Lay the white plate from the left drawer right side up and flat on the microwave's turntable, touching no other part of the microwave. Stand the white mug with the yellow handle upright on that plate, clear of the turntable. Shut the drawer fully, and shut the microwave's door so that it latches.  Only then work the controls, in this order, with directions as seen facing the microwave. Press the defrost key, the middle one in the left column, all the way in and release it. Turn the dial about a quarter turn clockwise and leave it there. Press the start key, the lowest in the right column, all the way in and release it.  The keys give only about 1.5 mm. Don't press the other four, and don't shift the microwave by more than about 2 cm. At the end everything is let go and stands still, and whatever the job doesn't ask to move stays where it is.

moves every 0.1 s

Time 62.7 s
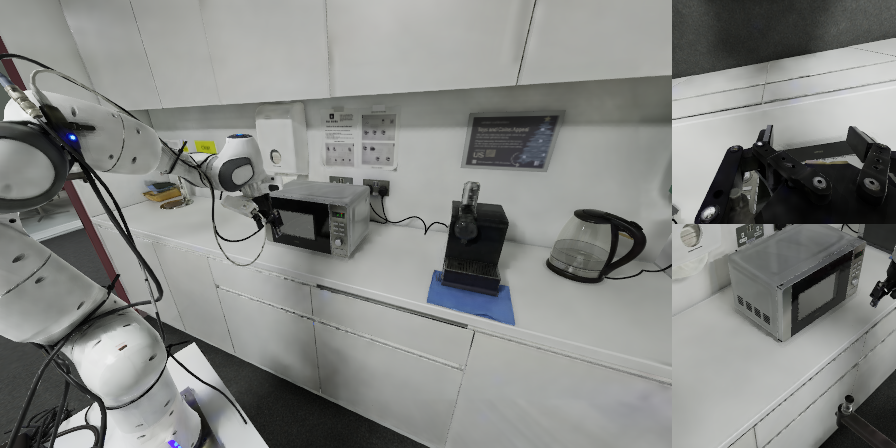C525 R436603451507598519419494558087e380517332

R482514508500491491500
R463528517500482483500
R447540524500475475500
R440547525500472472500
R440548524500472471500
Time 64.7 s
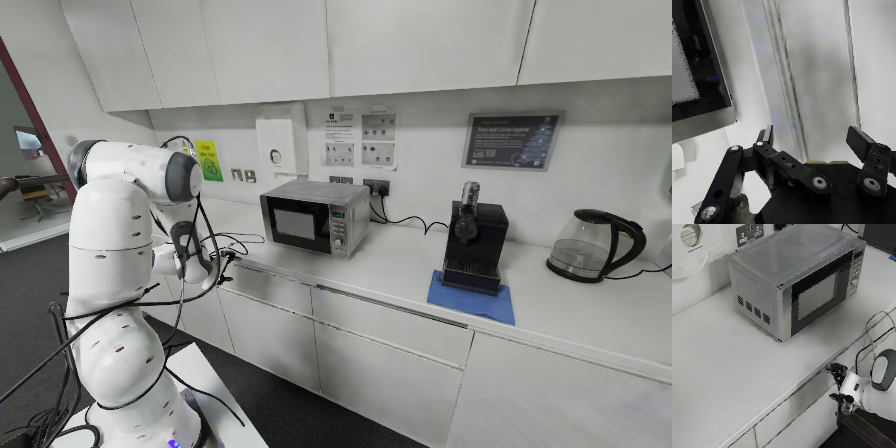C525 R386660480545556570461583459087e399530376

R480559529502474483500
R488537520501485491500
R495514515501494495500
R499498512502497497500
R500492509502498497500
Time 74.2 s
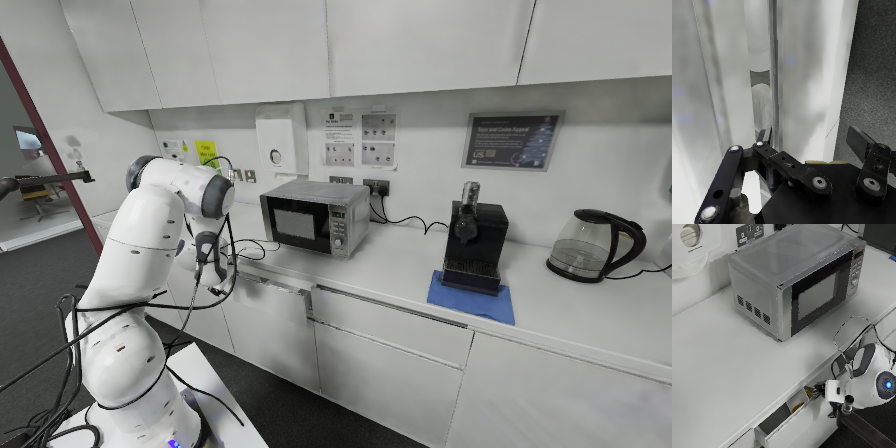C525 R377679480522583551463555425087e409540387

R483507446501501496500
R478508434501501496500
R474508427500500496500
R473508424500500496500
R473507424500500496500
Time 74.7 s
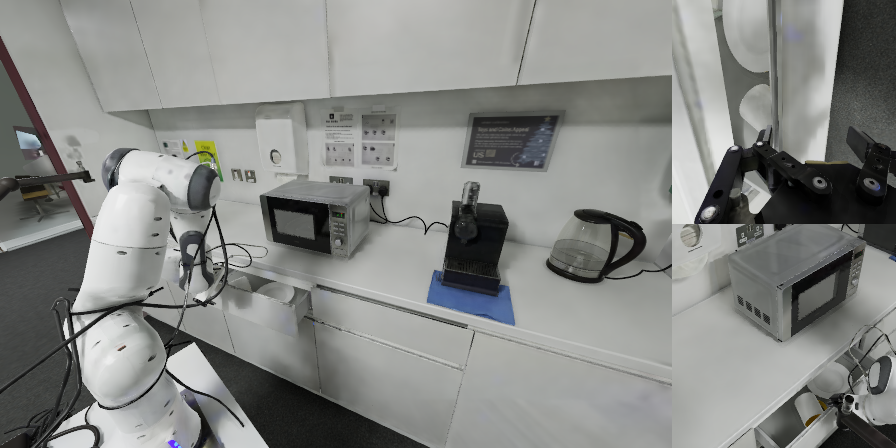C525 R369679463523583551463556426087e403534382

R474507426500500497500
R474507427
R475507429
R475507429
R476507430
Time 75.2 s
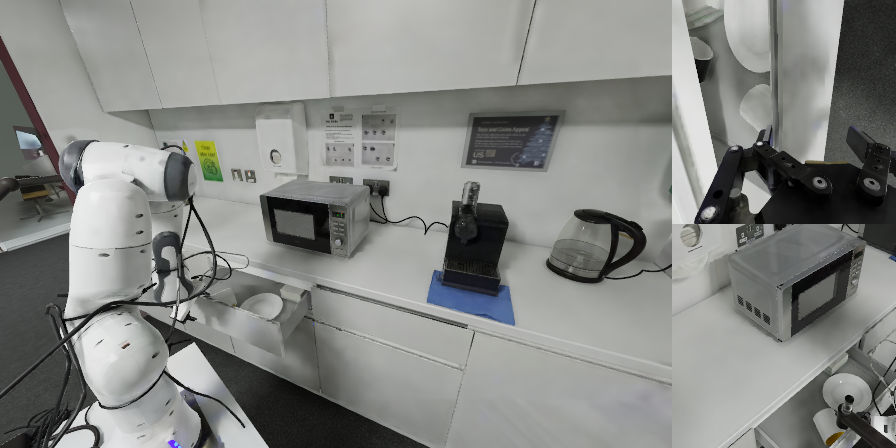C525 R359679443523582552464557426087e394528375

R476507431
R479507437
R481507443
R484506449
R487506453
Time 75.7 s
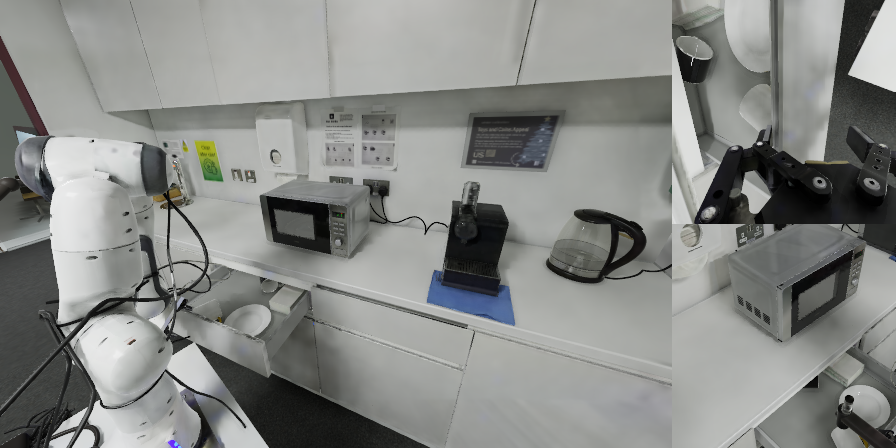C525 R350679425524582551464557426087e386525369

R493506465
R497506475
R501505483
R504505488
R504505489
R504505489
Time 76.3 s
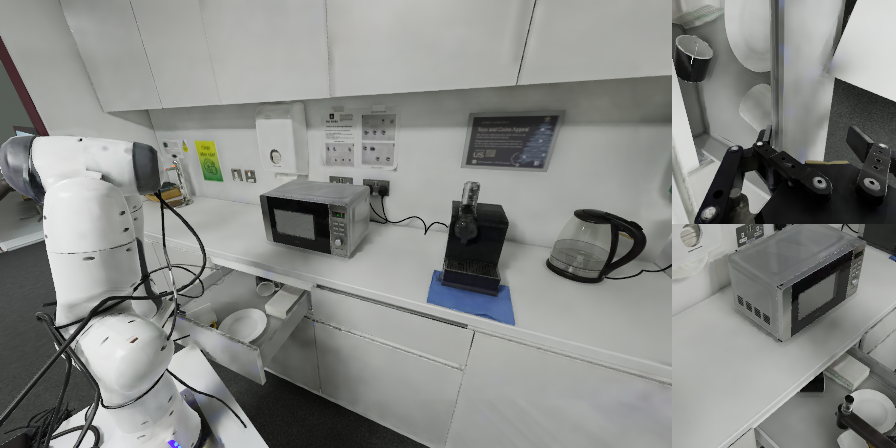C525 R348680420524582552465557426087e383524367

R504505489
R504505489
R503505490
R502505490
R502505490
R503491491
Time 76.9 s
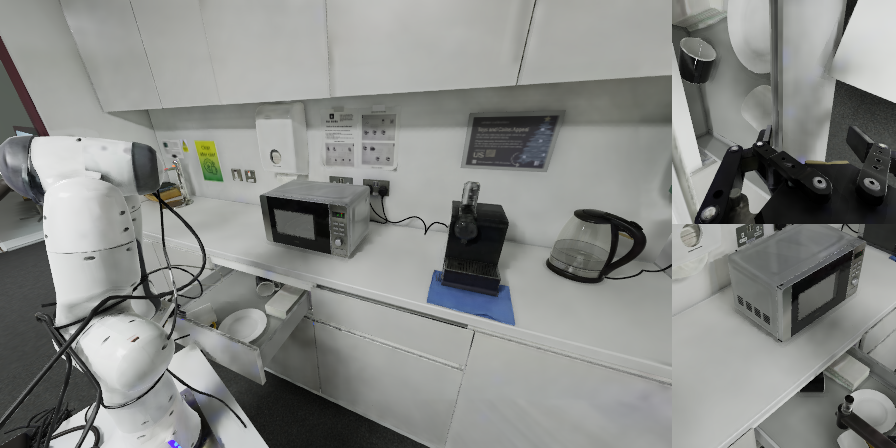C525 R349679420525581553465558427087e383524367

R504476492
R509461498499502501500
R514448507501504502500
R528436524504510504494
R539427540506515506494
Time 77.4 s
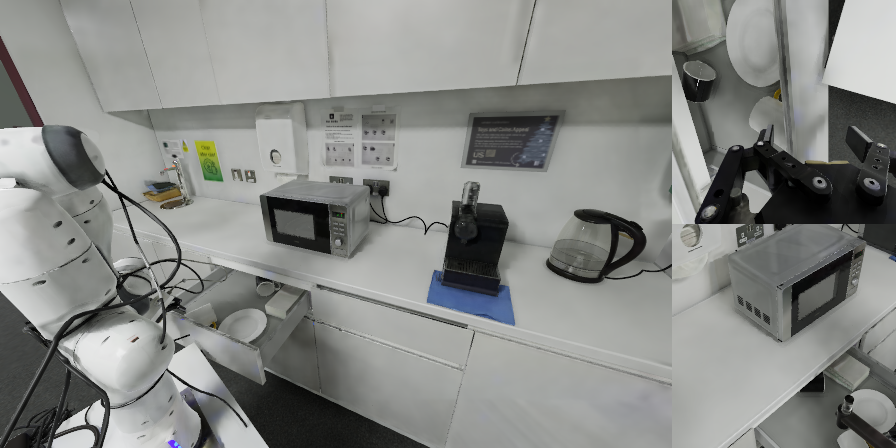C525 R353669419528586543452551429083e373519343

R543422549508519508491
R543423549507520510500
R545433543505521512491
R551443537502522511495
R560456532500523511491
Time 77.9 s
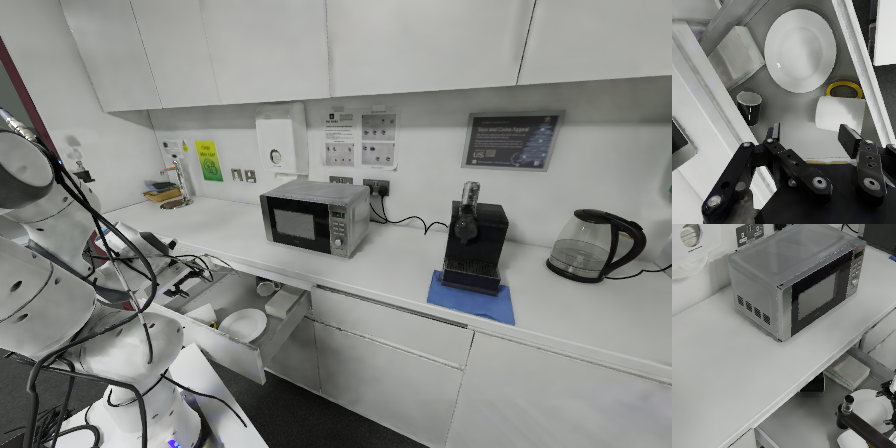C525 R371646434528588539424545454072e376519322

R566463530498523511495
R573472529496524511490
R578478527495525511494
R581483527494525511490
R584486528494525512494
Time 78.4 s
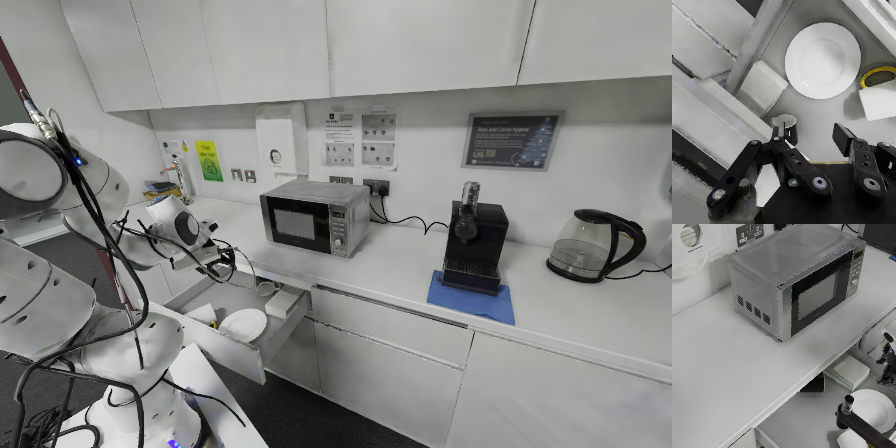C525 R397637441524593527406529485058e383518323

R587489529493525512489
R589490529493526512494
R590490530493525512490
R591491530494525512495
R592493530498521511489
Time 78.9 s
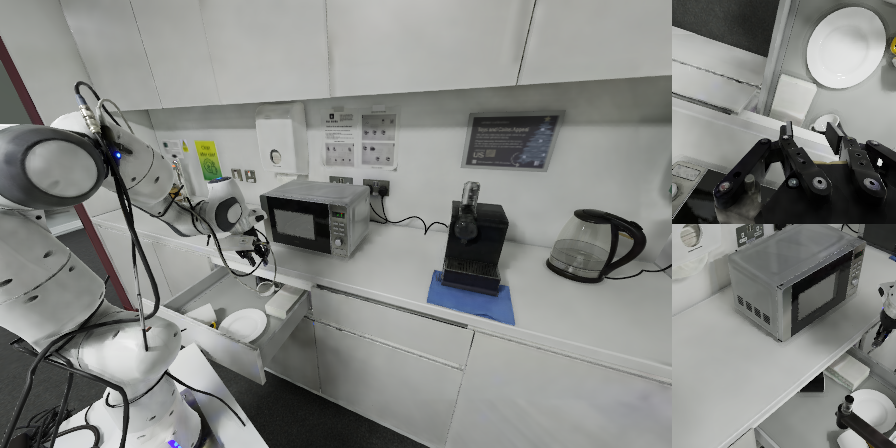C525 R426633448514598516403511520044e389517335

R593496529501517509494
R595500527508510505484
R596503525513505501489
R597506525521499496479
R590508523524495493484
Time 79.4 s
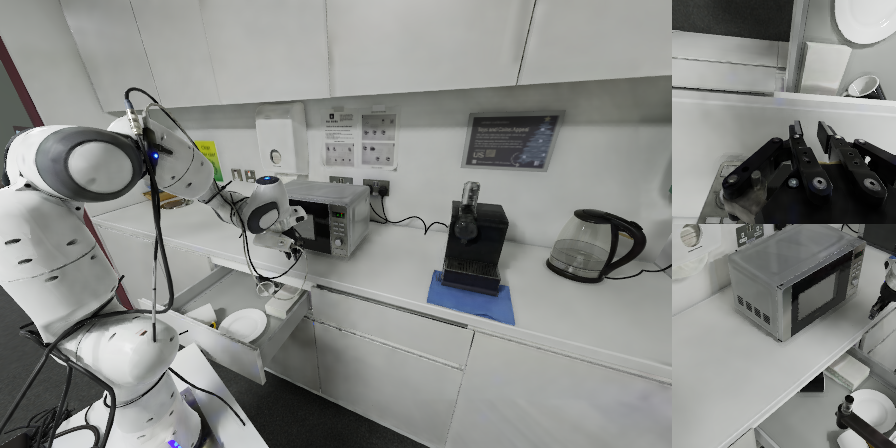C525 R456633457509595531406497535021e396519348

R575508516519494491492
R566506513516494490489
R560504512515494489489
R561502513515494489491
R561503513515494488500
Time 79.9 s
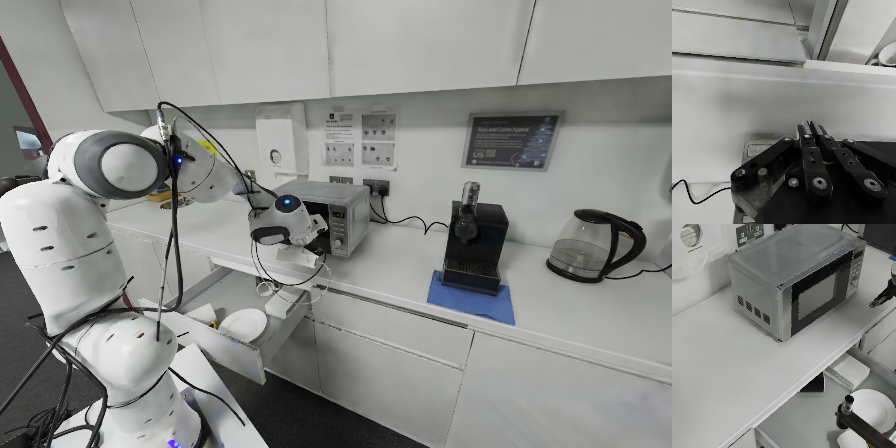C525 R473635460512584553405494531005e400521357

R564507517516494488494
R555507517512495489494
R559512522514494489495
R551518530512494490500
R548525537512495491500
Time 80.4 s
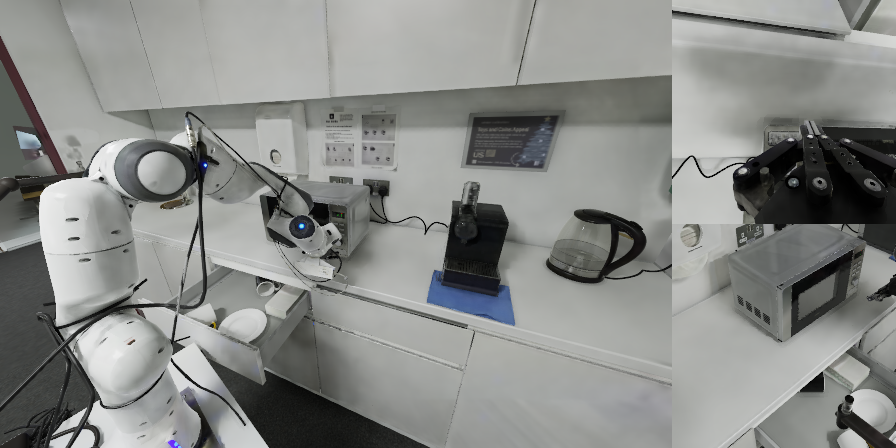C525 R486639465516572568404495528000e407526366

R542521536507496492500
R537515534503496493500
R533507530501497494500
R531501528501497494500
R528499518501498495500
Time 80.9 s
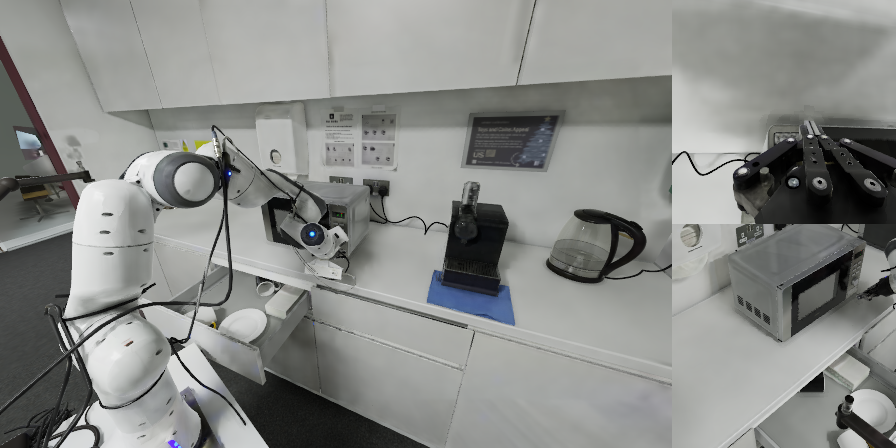C525 R492644476517568571404496526000e413532374

R524500510500498495500
R521500504500498496500
R519500502499499496500
R519500501499499496500
R519500500499499496500
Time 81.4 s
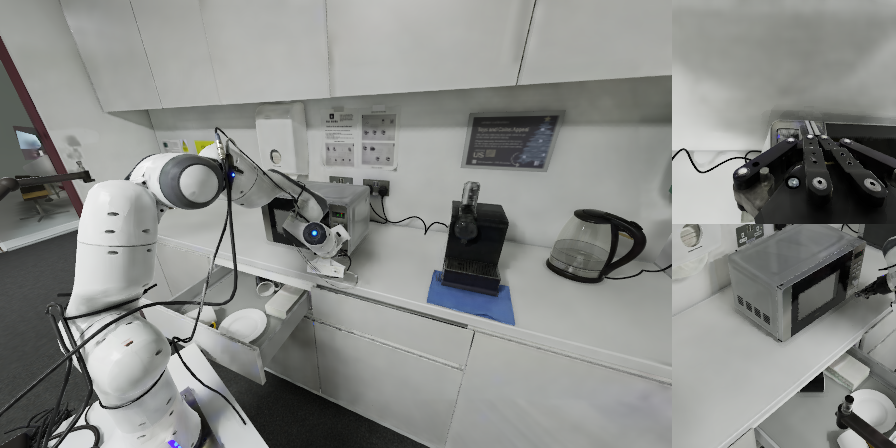C525 R495644478518567572404497527000e414533376

R517501499499498497500
R512502499499498497500
R506502500
hold
R497500501
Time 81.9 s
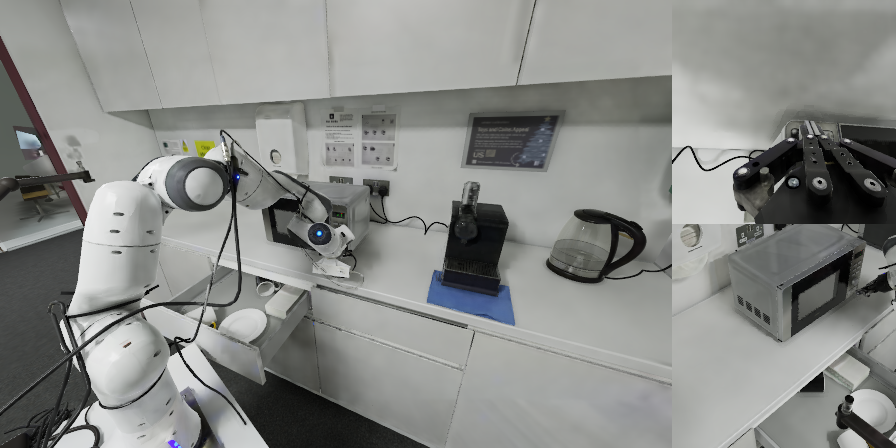C525 R499644478519567571403500526000e416535377

R497499500
R498498499
R498498499
R499498499
R499498499
R499498499
R499498499
R499498499
R499498499
R499498499
R499499498
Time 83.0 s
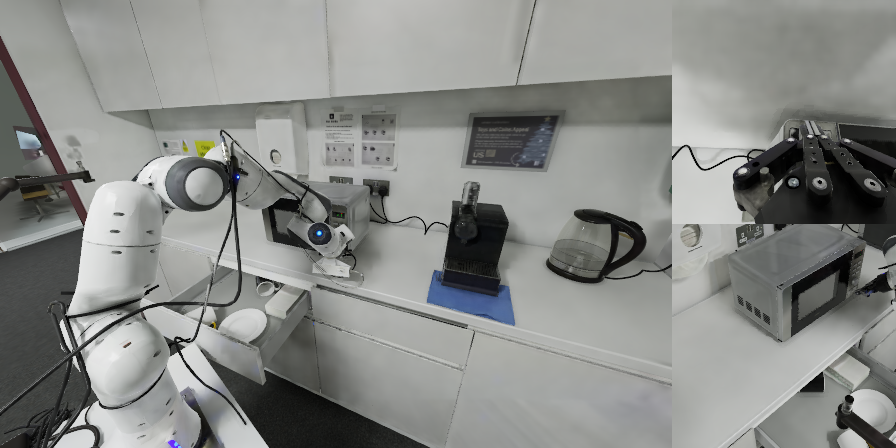C525 R498644478519567572403500525000e416535377

R498499498
R498500498
R498501498
R498501498
R498501498
R498500499
R499500499
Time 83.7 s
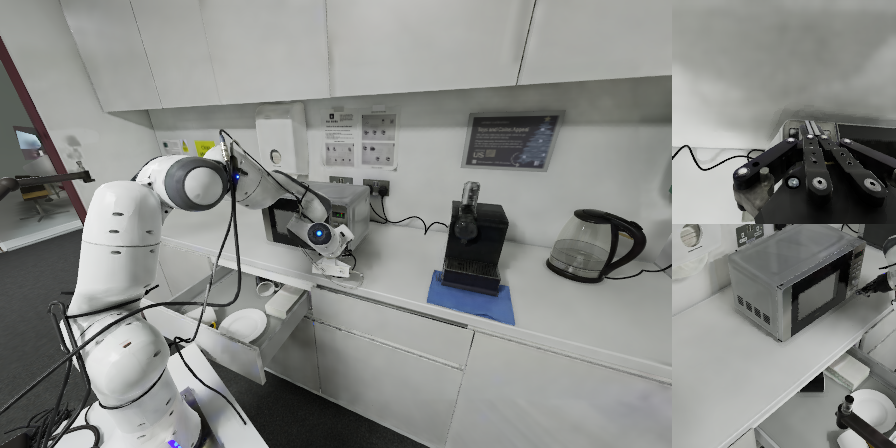C525 R498644478518567572403500525000e416535377

R501499504
R503498508
R505498512
R507497516
R508498517
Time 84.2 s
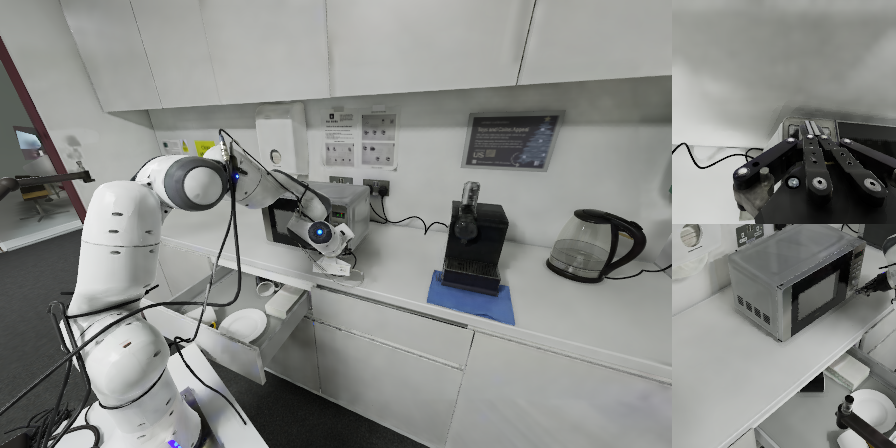C525 R498643479518567572403501524000e416534377

R509500517
R509503517
R509505517
R509506518
R510506520
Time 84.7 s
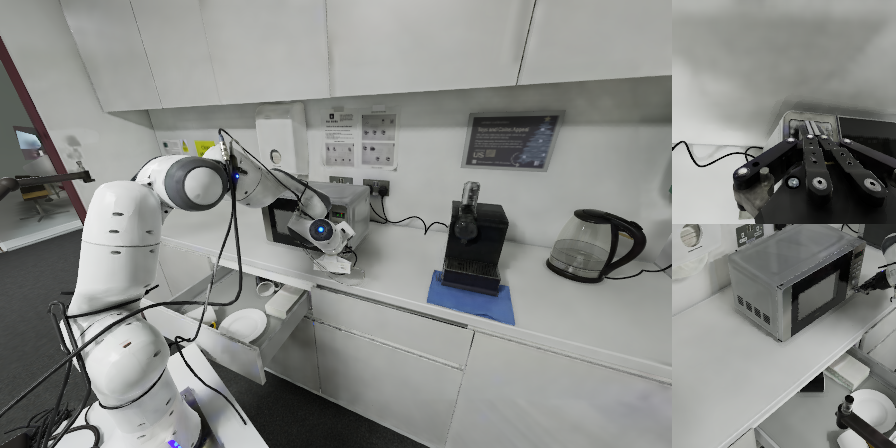C525 R499642480518567572403501523000e416535377

R511505522
R512505523
R511505522
R510505520
R510505519
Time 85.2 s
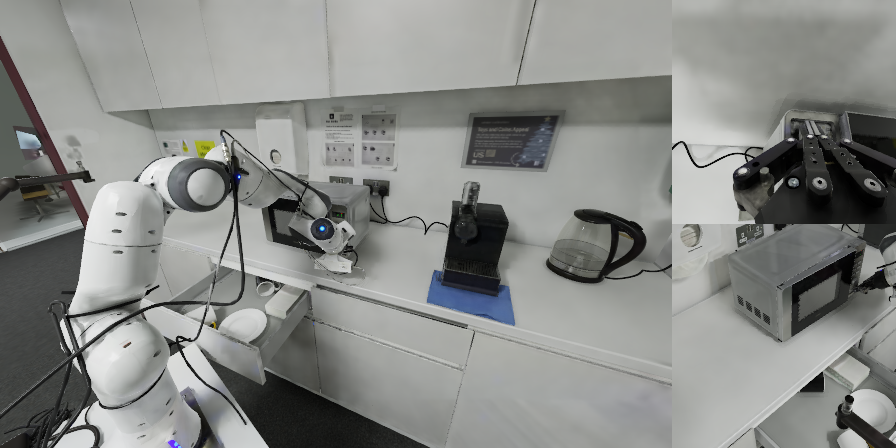C525 R499642481517567572403500523000e417535378

R509505518
R509504517
R508502515
R507500514
R507500513
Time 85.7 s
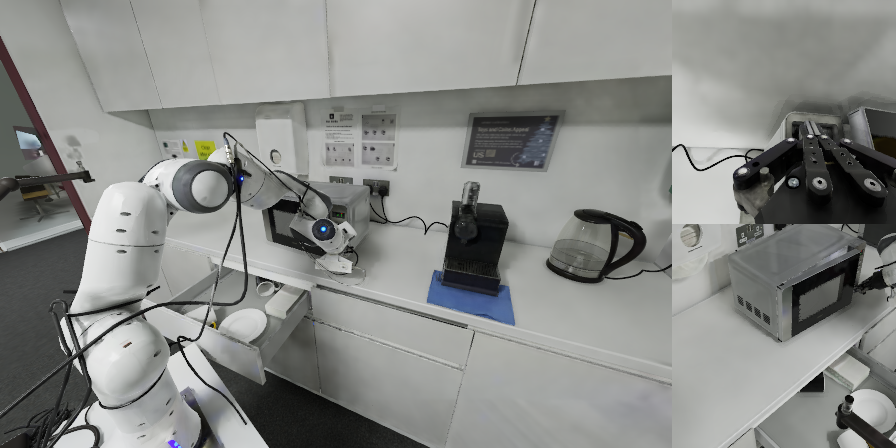C525 R500643482517568572403499524000e417536379

R507499513
R507499512
R501491497
R496482481
R490472468499500498500
R486462456499498497500
R484443460493487489514
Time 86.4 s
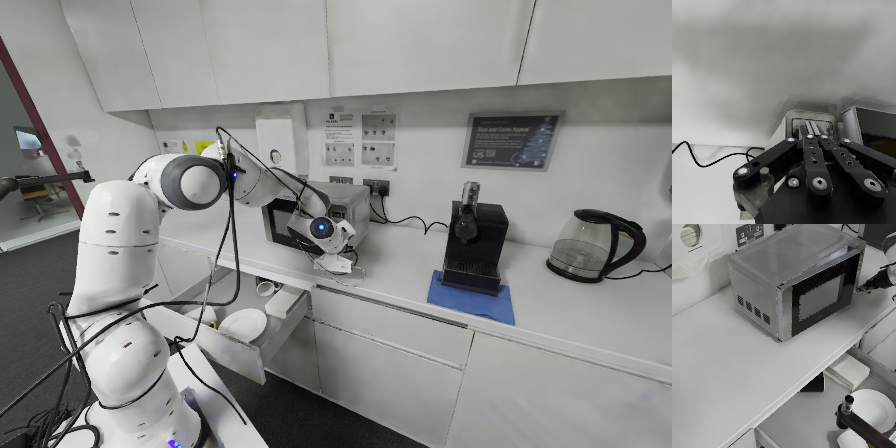C525 R499641478517568571403501523000e415534376

R482430466488478483514
R479423474483469478527
R476421479480465475518
R477423481478463474529
R478425482477462473523
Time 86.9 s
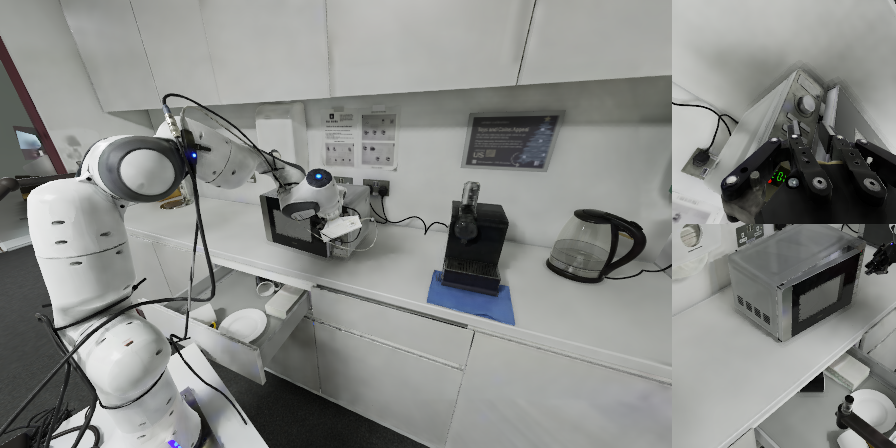C525 R495611472514580559409533476033e406523360

R479428489477463475529
R481430497477465477520
R479440515477470483512
R476449530476474488500
R472459547475479493500
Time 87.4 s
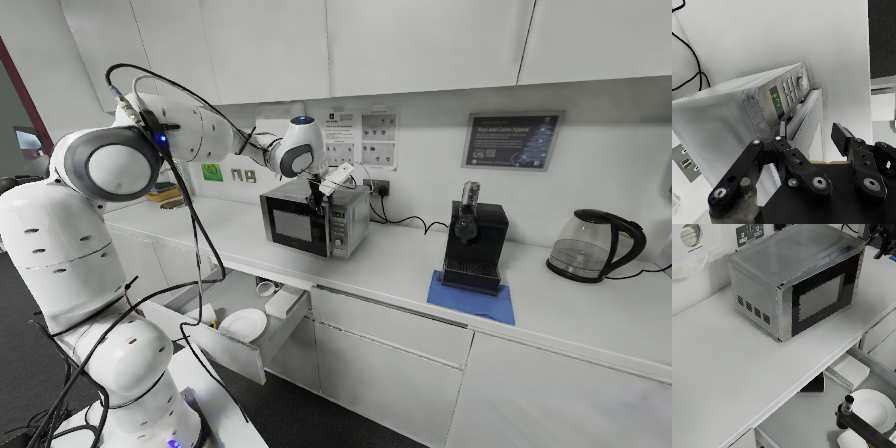C525 R486588471514591540437539433058e401520353

R472466561474482495500
R484480552482489497500
R497492538490495498500
R506510522495499499500
R507520509
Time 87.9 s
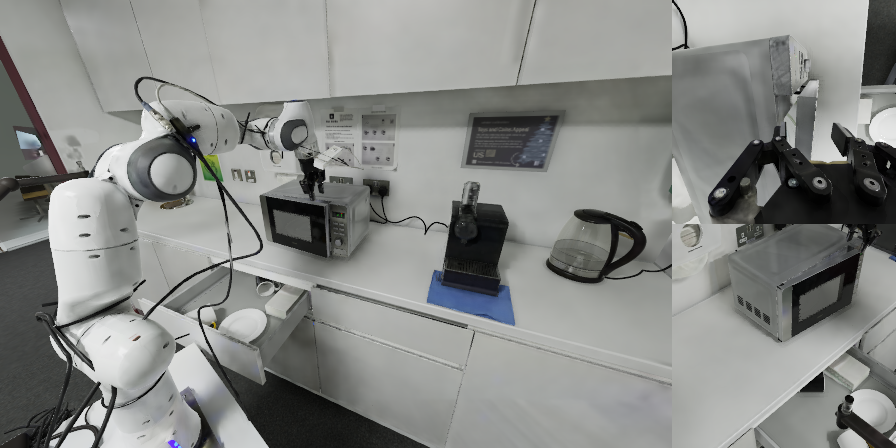C525 R478582485514597521450525417058e406527369

R503526504
R501528503
R500531502
R499533502
R499524502503500500500
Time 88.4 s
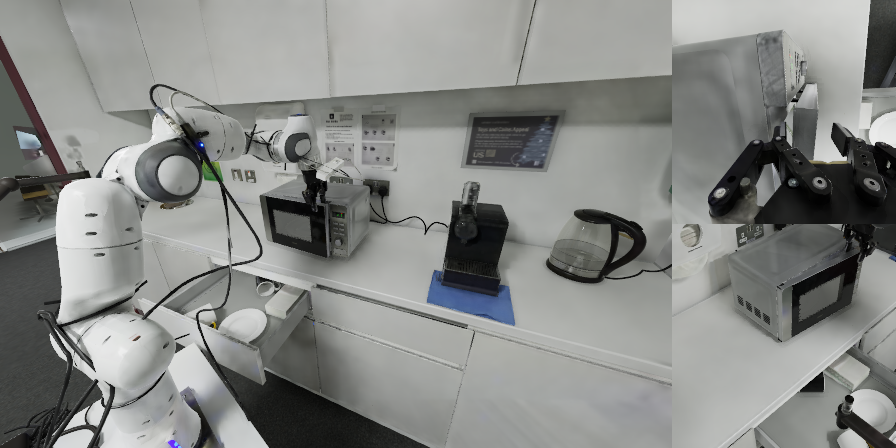C525 R479593485513598518449522417058e407528371

R498514502503500500500
R491504492503503500500
R484500483503506500500
R473498470503511500500
R463496461502514500500
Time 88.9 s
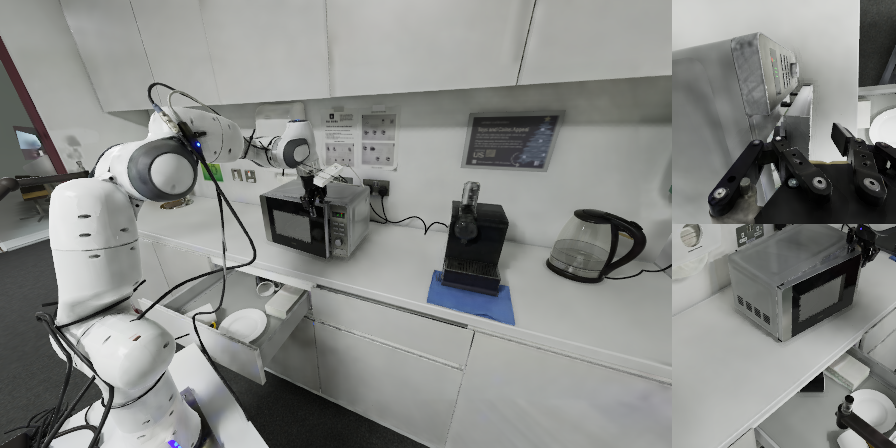C525 R477596481514598516443521420058e405526367

R448496450501520501500
R437496443501524501500
R427497440501527501500
R422498440501528502500
R417499443501529502500
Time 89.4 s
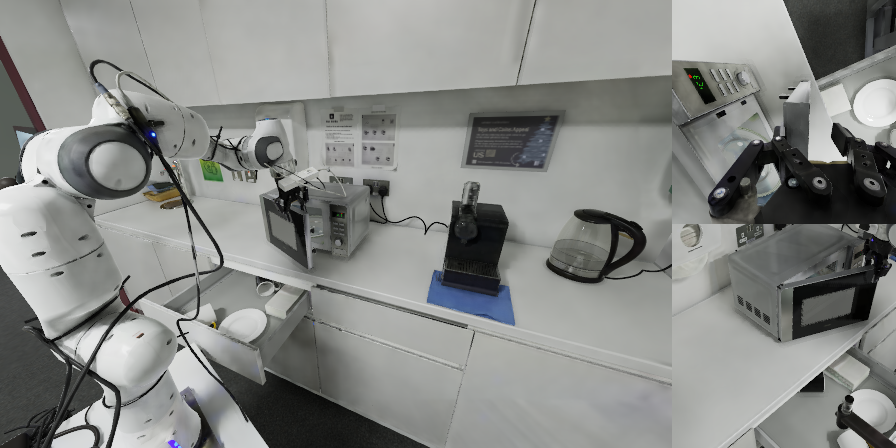C525 R456595465516598510421519442058e395519350

R416500446501530503500
R414501452500530503500
R414501458500530503500
R414501467500530503500
R414501474501530503500
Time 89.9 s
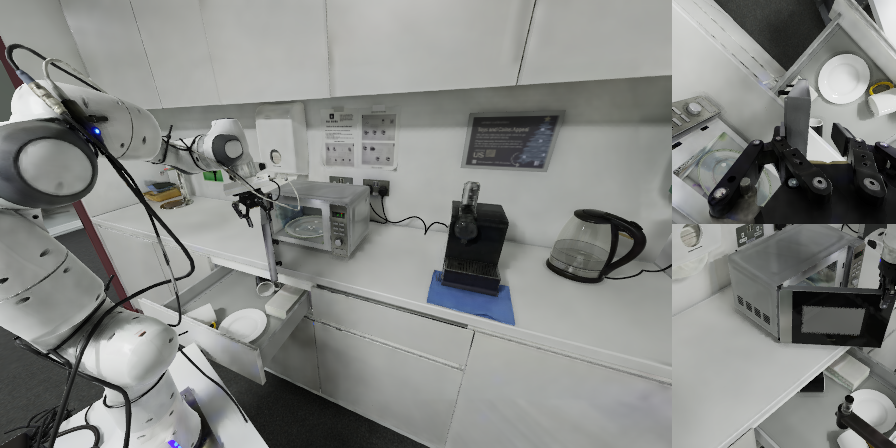C525 R426594452516599502404516476058e386517334

R413501482501530504500
R412501489502531505500
R412501497502531506500
R412501504502531506500
R414500512501531507500
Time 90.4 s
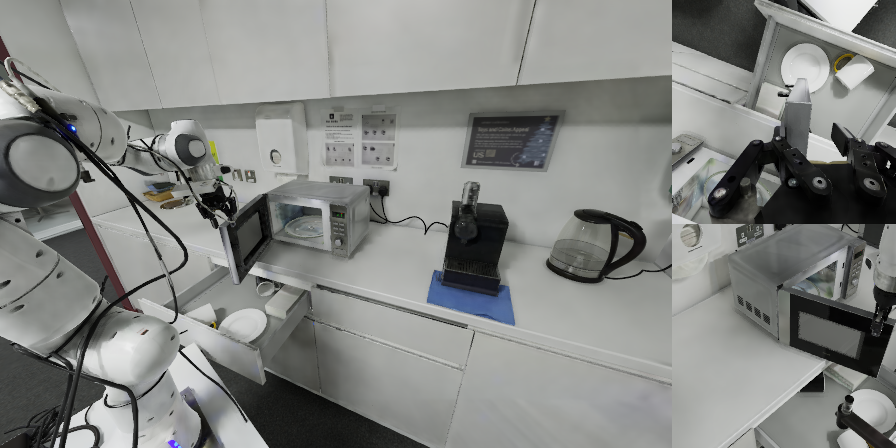C525 R398595450514599499402514511058e381517330

R415498520501531507500
R420498528501529507500
R425498533500528508500
R437499533499524508500
R447499531499520508500
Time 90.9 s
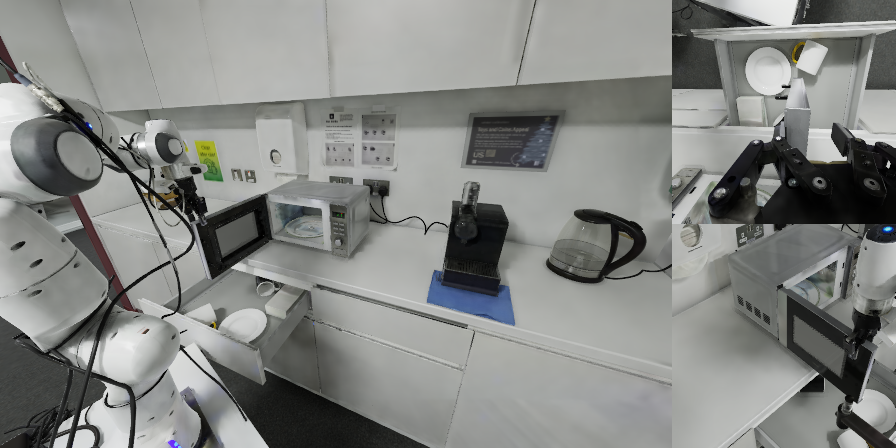C525 R371594458510599499411510545058e380518339

R454499529499518507500
R457498528499516506500
R467498519498511505500
R478498512498506504500
R483497509499503504500
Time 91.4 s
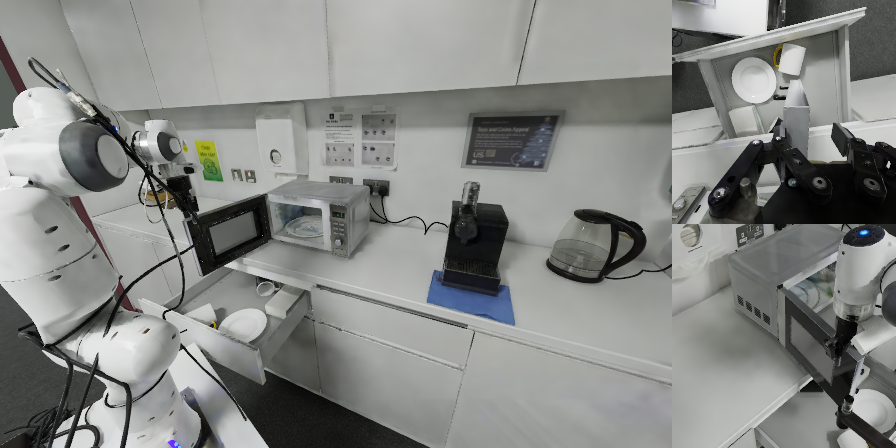C525 R361595465507600496421508561058e381519349

R483497508500501504500
R487478505501499504500
R491459502501498503500
R503447499502500503494
R515444495503503503494
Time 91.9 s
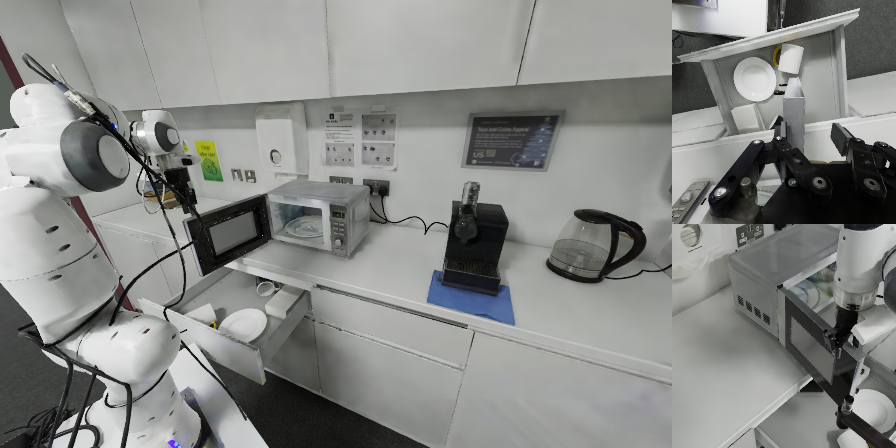C525 R362586465507600497422507562054e381519349

R540457492506512502479
R560470490509520502484
R546484490507517503486
R524495490504510504500
R502502493503504504500
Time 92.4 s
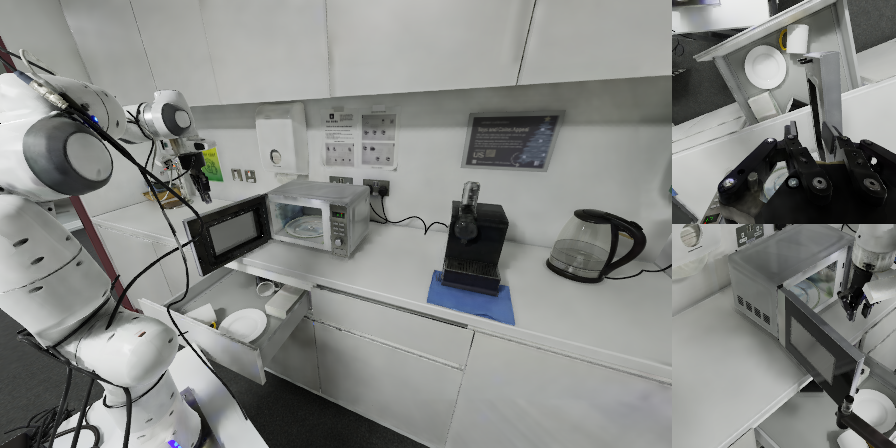C525 R380575464508600502434503575035e381518342

R491504496502502503500
R490504497502501503500
R490503498503501503500
R492502498502500503500
R496501498
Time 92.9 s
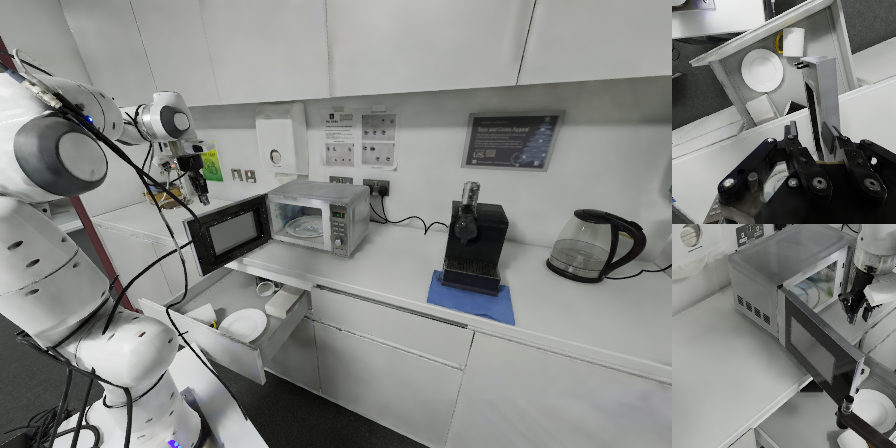C525 R378576463505600504435501576035e381518340

R498500499
hold
hold
hold
R501500501
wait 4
R509521492499509501500
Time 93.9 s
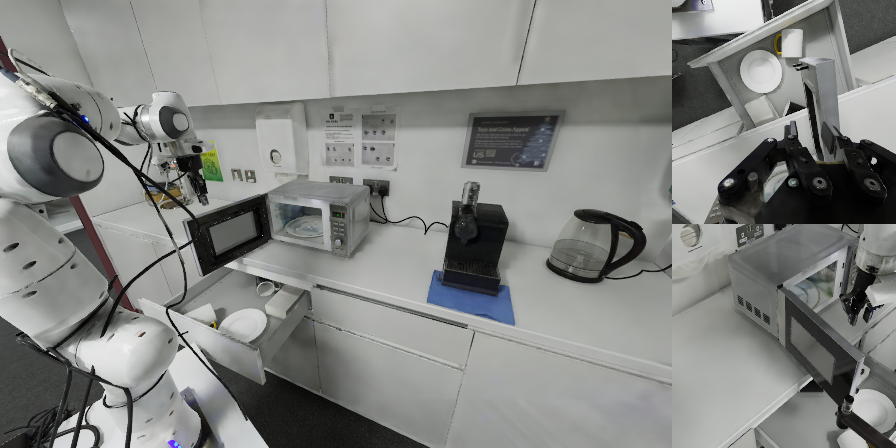C525 R378576462505600504435500576035e380517339

R518542483499518501500
R526560474498527501500
R530568467498531501500
R530569463498533501506
R530568461499534501506
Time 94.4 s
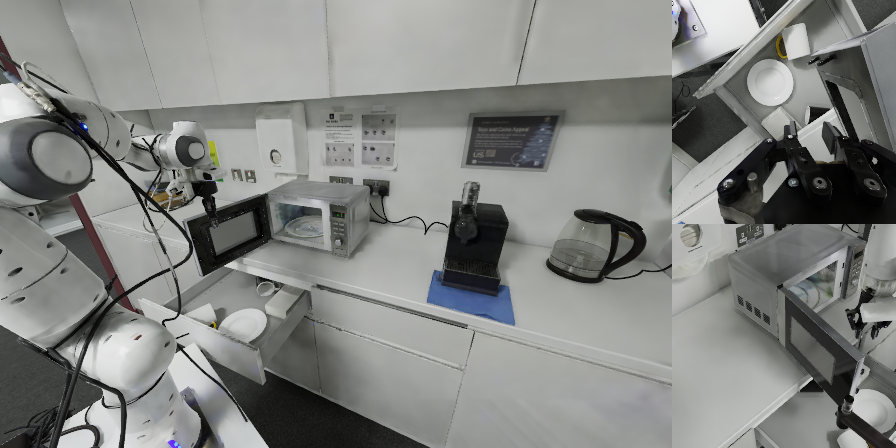C525 R388599455502600499461502592039e379517336

R529567461499534501507
R529566461499534501500
R528566463499533500505
R527565465499533500500
R524565471499530500500
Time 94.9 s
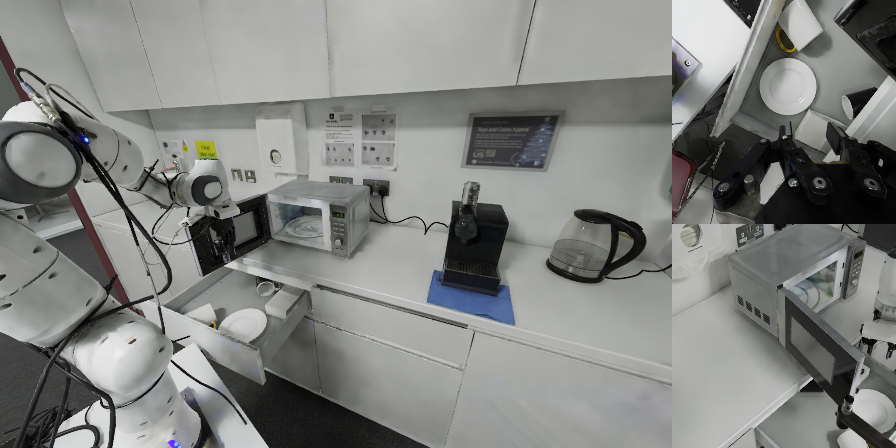C525 R399625442499600496501504600046e379518335

R521564477498528501500
R516564488498523501500
R512565496497520501500
R507566507496516501500
R504567515495512501500
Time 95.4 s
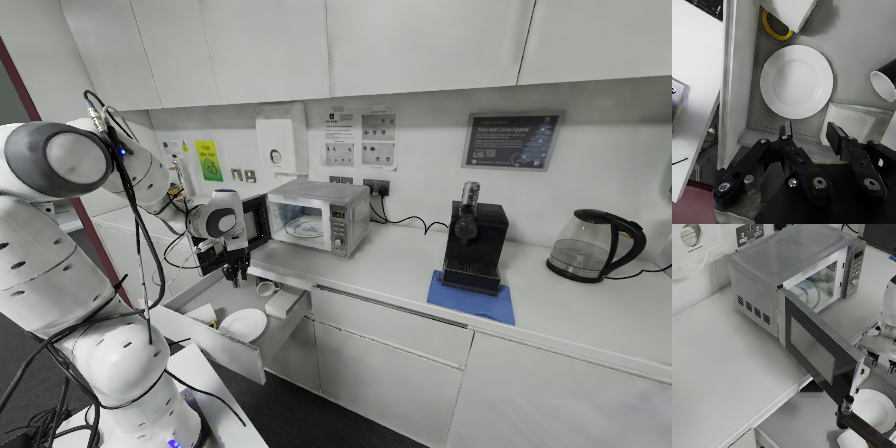C525 R406648437496600494528507596046e384518345

R501568524495507501500
R499568532495504501500
R497567541494501501500
R496568546494500501500
R495569549494499501500
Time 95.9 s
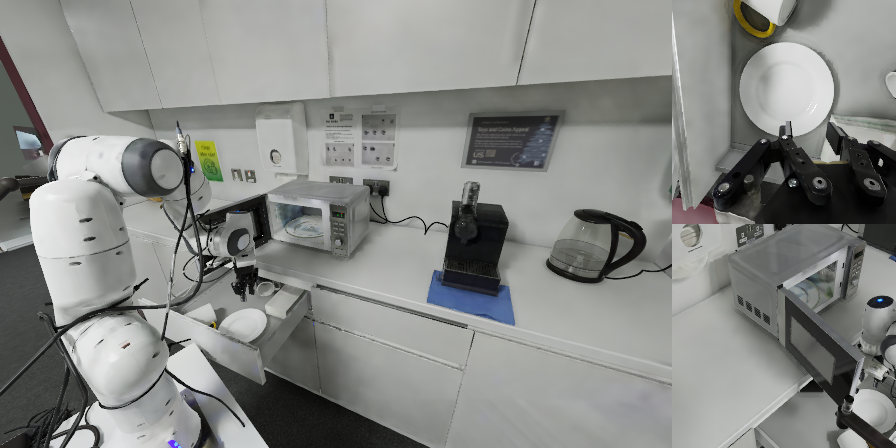C525 R406671445494599489531512594046e398525367

R495571549494498500500
R496554538495499499500
R498536527497499499500
R500518517498499498500
R503507511499499497500
